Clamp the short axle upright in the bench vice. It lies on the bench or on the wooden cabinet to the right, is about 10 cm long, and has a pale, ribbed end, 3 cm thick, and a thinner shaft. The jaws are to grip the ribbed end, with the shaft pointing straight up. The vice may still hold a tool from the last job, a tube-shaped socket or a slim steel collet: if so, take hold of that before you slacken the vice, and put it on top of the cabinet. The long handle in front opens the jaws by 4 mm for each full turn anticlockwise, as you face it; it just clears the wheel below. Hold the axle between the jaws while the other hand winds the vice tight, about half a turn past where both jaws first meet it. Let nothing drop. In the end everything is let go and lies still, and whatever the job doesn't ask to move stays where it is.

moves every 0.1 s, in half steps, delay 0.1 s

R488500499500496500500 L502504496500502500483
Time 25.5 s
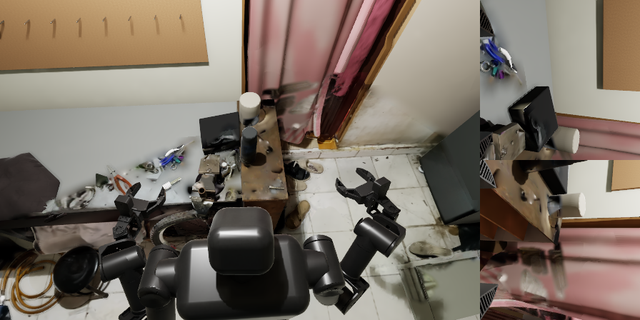C560 R604738372460529587591497542094e583763264 L412739361522526594598498478095e425761237

R476500497500494500500 L505508490502502500483
R468500497500492500500 L503516488500502500485e495474453
R466502496500492500500 L505518487500504498492e486468448
R466502496500492500500e508494481 L502520486
R464500496500490500500e513492477 L502520486498502500500
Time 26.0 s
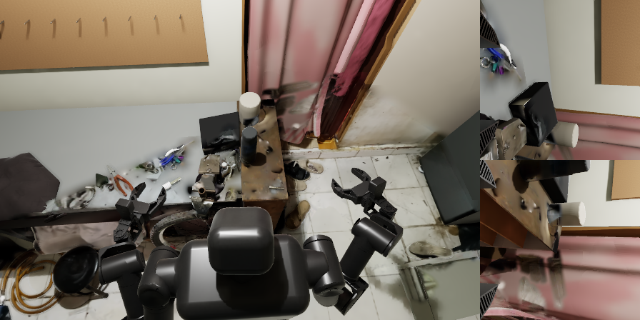C560 R598738371456528585588498547094e582763263 L414740359524524594597498475078e425757230

R470502495498492498500 L505516489500504500500e488470460
R470502497498492500500 L505514489e481462456
R468500497500492500500 L505520487498504500484
R468500497500492500500 L505518487500504500484
R466500494500490500500e510492483 L503516488500504500486e486466466
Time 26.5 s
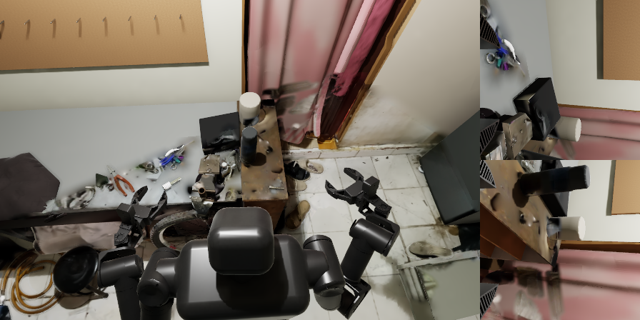C560 R590738370450529582585498553094e584762260 L415743356527523593596499472071e423751221

R466502494500490500500e512490481 L505516487500504498494e476458463
R470504495498492498500 L506520485
R468502497498492500500 L505520487498504498500
R468500497500492500500 L505516489e483466476
R468500497500492500500 L503514488500502500500e475458473
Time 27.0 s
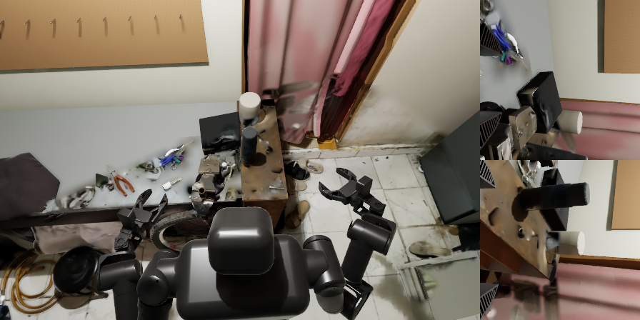C560 R583738369444529578581498559094e585761257 L416746353530521593595498469062e422744215

R466500496500492500500e511492487 L508520485500504500483
R466500496500492500500e514490485 L505518487500504500483
R470504495498492498500 L505516489500504500486e484472484
R468502495500490500500 L503514488500504500494e478466483
R468500495500490500500 L505520487
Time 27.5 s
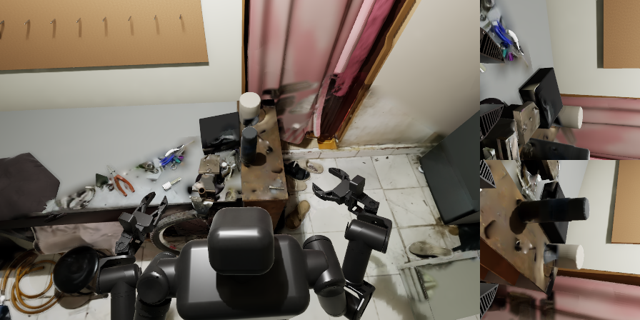C560 R575738368439529574577498564094e587760255 L418748351533520592594499466046e419737210

R466500496500492500500 L505518487500504498500
R466500496500492500500 L507514487e487476489
R468502497500492500500e515490490 L503516488500502500500e481470490
R468502495498492500500e519488490 L507518487498504500483
R470502495498492500500 L505518489500504500483
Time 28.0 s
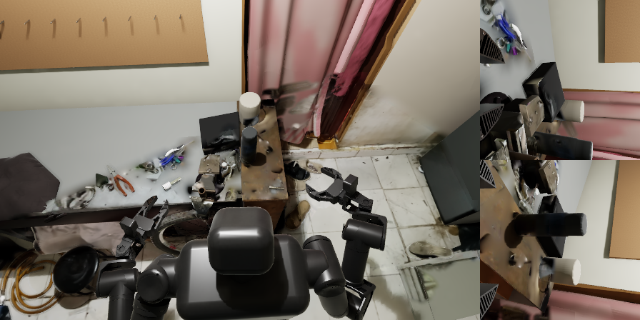C560 R568738368435529570572498569094e587760255 L419751348535519592593499464045e416732208

R468500497500492500500 L505514489500504500486
R468500497500492500500 L503514488500504498494e487480495
R466498496500490500500 L505514487e485478494
R468498497500492500500e514492500 L505518487500504500500
R468498497500492500500e514492498 L505516487
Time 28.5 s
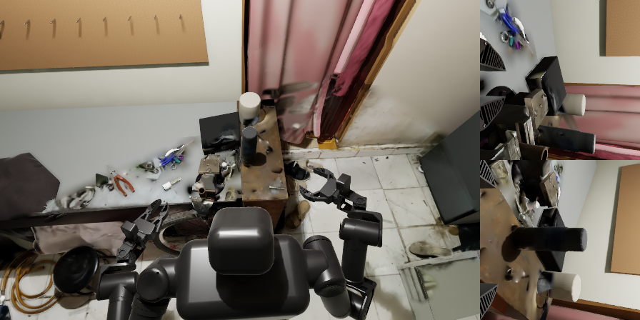C560 R560739367429530564567499574094e589759255 L421754345539518590592499460029e415728206

R470502495500492498500 L503516488500504500500
R468502495500492500500 L505516489500504500483e490486497
R468500495500492500500 L505516490500502500483e486484498
R468500497500490500500 L507516489500504500486
R466498496500490500500 L507516487500504500494
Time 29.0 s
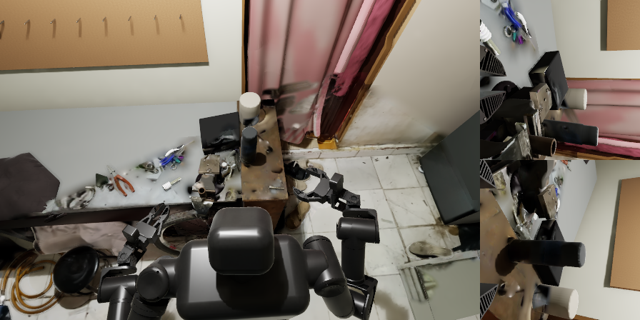C560 R553739366425530559562499579094e591758255 L422757342542517589591499458015e414727206

R466498496500492500500 L505516489
R468498497500492500500 L505516489500502498500
R468498497500492500500 L505514489e492492499
R470500497500492500500 L505514490502502500500e488490501
R468498497500492500500e513494507 L507516489500504500488
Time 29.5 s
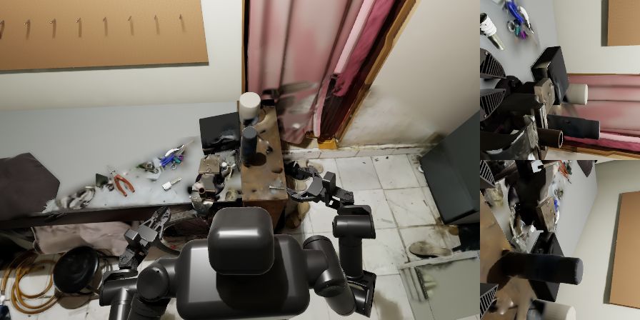C560 R545739365421530554556499583094e593758258 L424760340544516589590499456012e414726205

R468498497502492500500 L507518491500504500488
R468498497502490498500 L509516491500502500493
R468500497500492500500 L509516493
R470500497500492500500 L507514493500502500500
R468500495500492500500 L507514493e492498503
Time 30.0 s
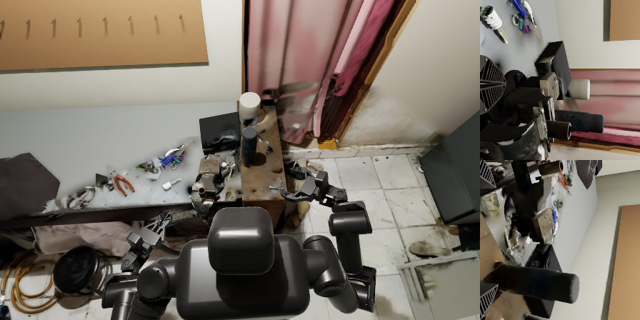C560 R538739364418530549551499586094e595757260 L426763338545515588589500454000e414726205

R468498497500492500500 L507514493502502500500e490498503
R468498497500492500500 L509516491
R468498497500492500500 L507518491
R468498497500492500500 L509516493500502500500
R468498497500490500500 L509516495
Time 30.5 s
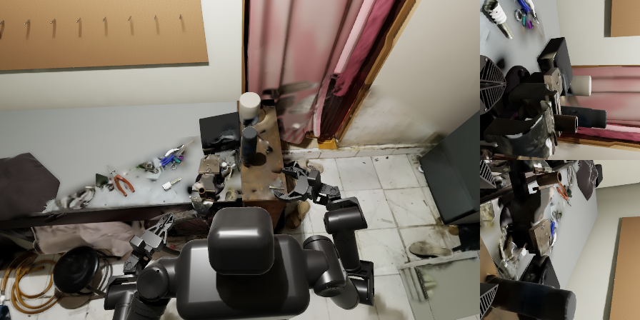C560 R530739363415530543545499590094e595757264 L428767336547515587588500453000e414726205

R468498495500490500500 L508514497
R470500497500492500500 L508514497
R468500497500492500500 L509514495e494502503
R468500497500492500500 L509516495500502500500e491502505
R472500499500492500500 L509518493
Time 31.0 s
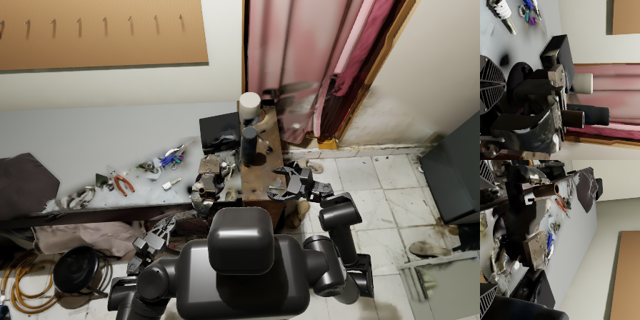C560 R522739362412530536537499593094e596757269 L430770335547514587588500452000e414727206

R472502499500492500500 L508516497
R470502499500494500500 L510514497
R470500497500492500500 L508514497
R470500497500492500500e510494523 L508514497
R470500497500492500500e509494525 L508514499
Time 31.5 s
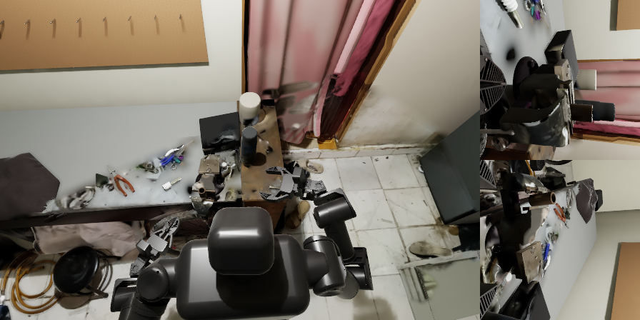C560 R515739361409530530531500595094e596757274 L432774333548515586587500451000e414728206

R470500497500492498500 L508516499e493504505
R470500497500492500500 L508516497e491504505
R470500497500492500500 L511516495
R470502497500492500500 L510514497
R470502499500492500500 L508514499
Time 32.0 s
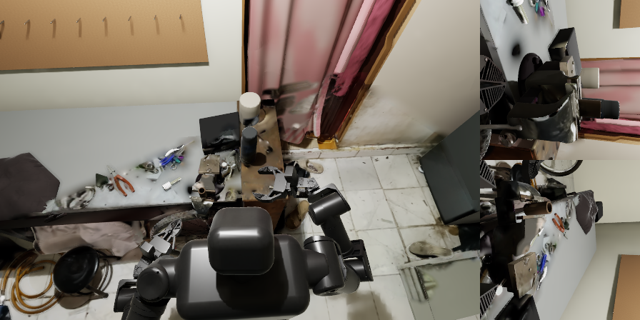C560 R508739360408530524525500597094e597757279 L434777333548515586587500451000e414729207

R472502499500494500500 L508514499
R470502499500494500500 L508514499
R470502497500492500500 L508514499
R470502497500492500500 L508516497
R470502499500492500500 L508516497e493506507
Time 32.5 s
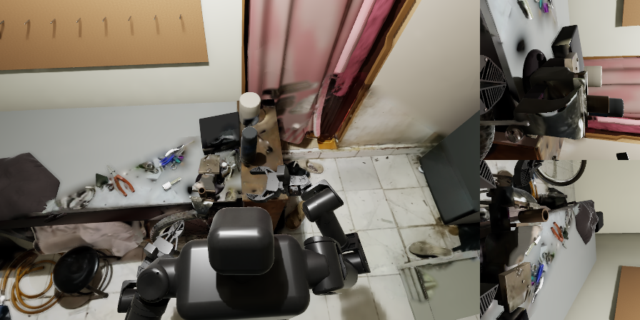C560 R500740359406531517518500598094e595757284 L436781332548515586587500451000e416731207

R470500499500494500500 L508514499e491504507
R470502499500494500500 L510514497
R470504497500494500500 L510514497
R470506497500494500500 L510516499
R470506497500494500500 L510516499
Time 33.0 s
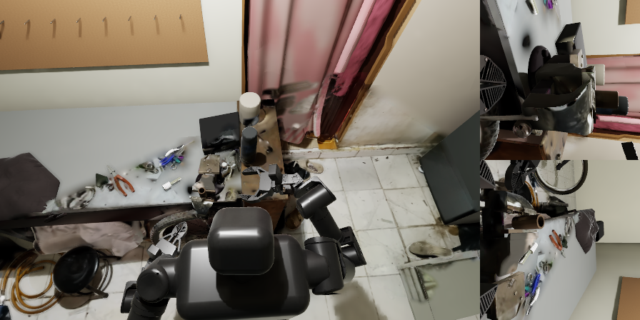C560 R493741358406531512512500599094e593757290 L438785331548515586587500451000e415732208

R470506497500494500500 L508514499
R470506497500494500500 L508514497e493506507
R470506499500494500500 L508514497e493506507
R470504499500494500500 L510516497
R482502500 L506510501
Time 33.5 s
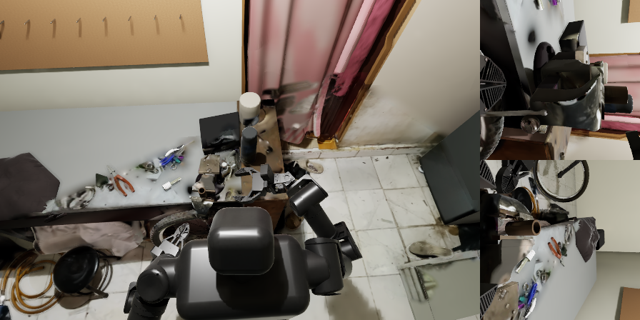C560 R486743357405531507507500600094e590758294 L441788331548515586587500451000e416734209

R484502498 L506508501
R482506500500498500500 L506508499
R478506498500496502500 L506510499
R482504498500496500500 L506510499
R482504498 L506510499e491504507
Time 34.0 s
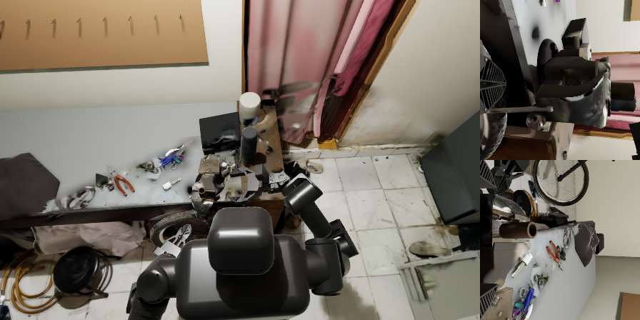C560 R482744357405531505505500600094e588758296 L442790330548515586587500451000e417735209

R484504498500496500500 L504508498e489502507
R486504498 L504508498
R488504501 L504506500
R488502499 L504506500
R488502499502498500500 L504506500
